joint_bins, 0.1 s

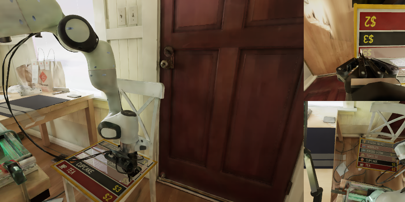R joints -22 77 -4 -100 37 176 -61, 410 -259 -257, -3 1 -100, -4 100 1, 2. Camera -20 -708 325, 77 57 -29, 59 -81 -1

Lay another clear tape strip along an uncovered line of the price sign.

128 128 128 128 128 128 128 0
